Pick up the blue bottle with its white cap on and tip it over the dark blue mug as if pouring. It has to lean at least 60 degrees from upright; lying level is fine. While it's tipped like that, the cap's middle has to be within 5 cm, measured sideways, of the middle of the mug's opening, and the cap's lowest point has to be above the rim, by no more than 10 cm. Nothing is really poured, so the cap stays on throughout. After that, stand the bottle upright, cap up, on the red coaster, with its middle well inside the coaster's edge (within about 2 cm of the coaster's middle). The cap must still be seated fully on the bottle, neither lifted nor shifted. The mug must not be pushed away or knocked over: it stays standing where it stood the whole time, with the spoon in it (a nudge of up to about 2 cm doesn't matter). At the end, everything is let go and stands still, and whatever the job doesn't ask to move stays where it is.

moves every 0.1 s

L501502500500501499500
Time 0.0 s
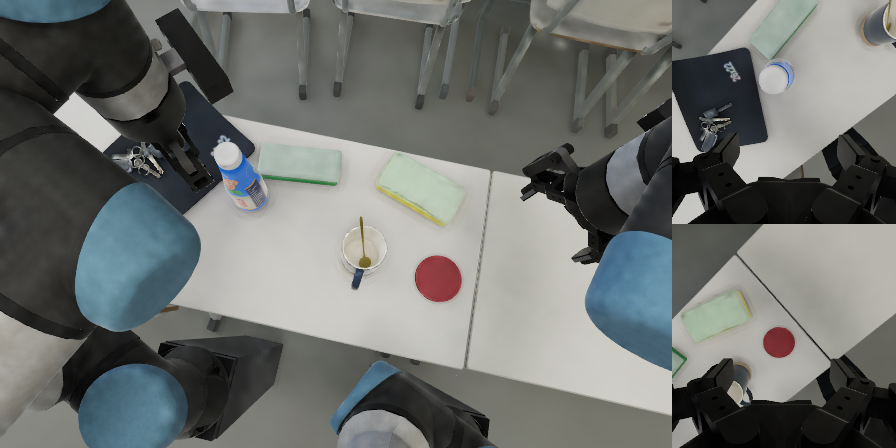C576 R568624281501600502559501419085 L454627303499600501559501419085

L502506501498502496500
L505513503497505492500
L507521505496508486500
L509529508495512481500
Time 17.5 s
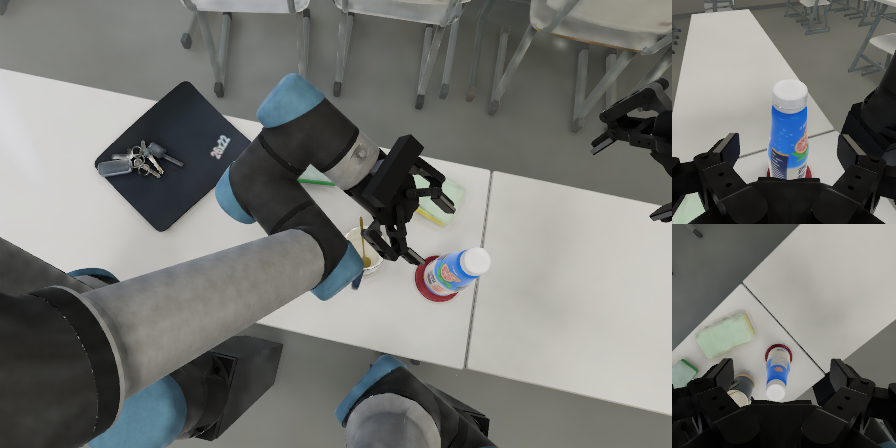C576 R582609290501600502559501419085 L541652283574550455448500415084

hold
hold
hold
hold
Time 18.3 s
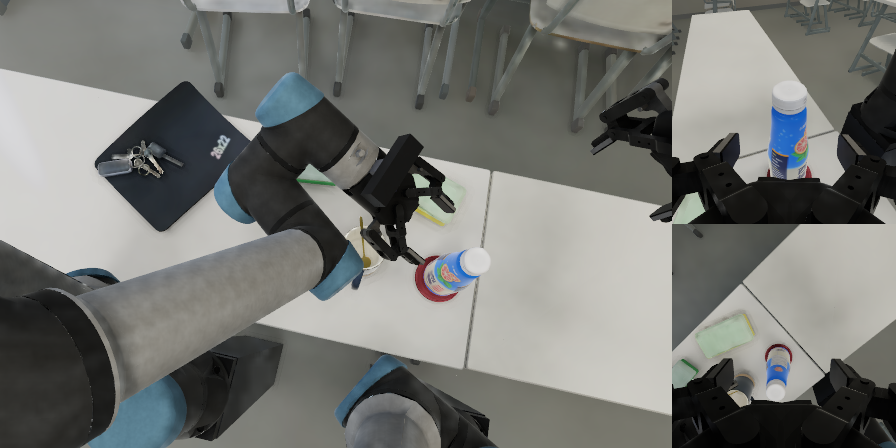C576 R582609290501600502559501419085 L540652283574550455448500415084

hold
hold
hold
hold
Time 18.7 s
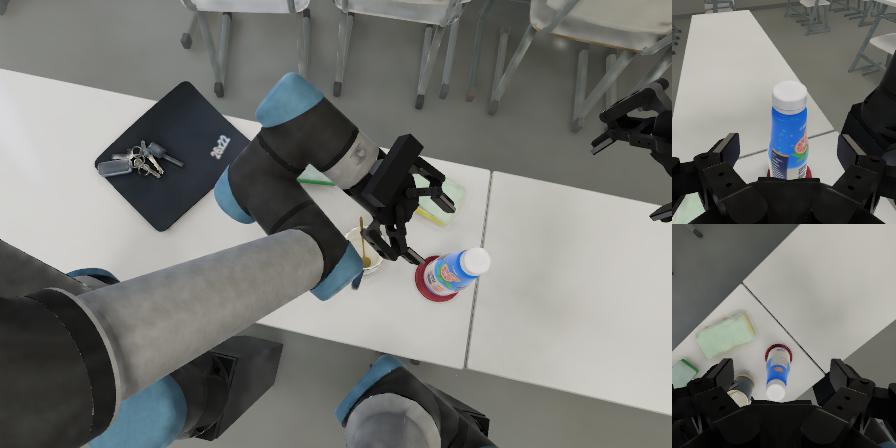C576 R582609290501600502559501419085 L541652283574550455448500415084

hold
hold
hold
hold
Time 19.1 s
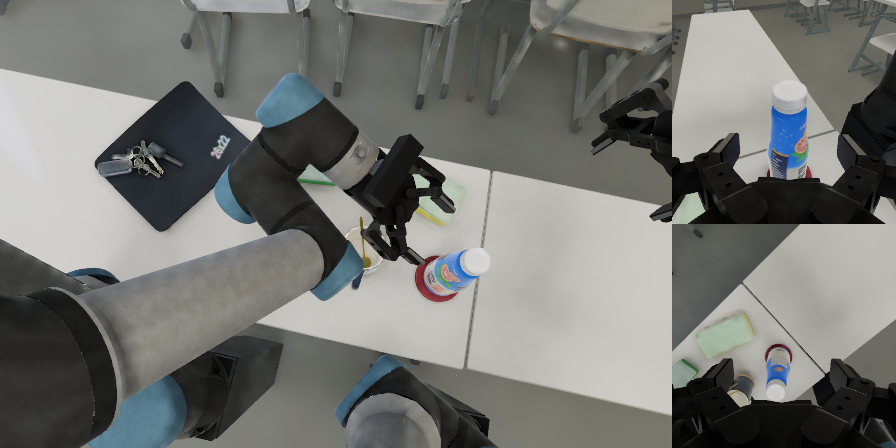C576 R582609290501600502559501419085 L541652283574550455448500415084

done
